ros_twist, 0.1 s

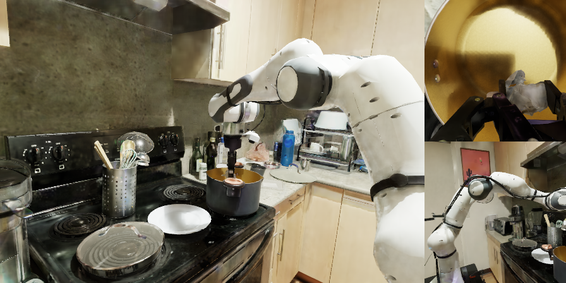R 584 -379 143, -3 -1 -100, -49 87 1, 48. Camera 86 464 441, 57 -80 -17, -81 -59 6

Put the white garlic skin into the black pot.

twist: {linear: {x: 0.002, y: -0.001, z: -0.112}, angular: {x: 0.02, y: 0.00, z: 0.02}}
gripper: {position: 0.008}
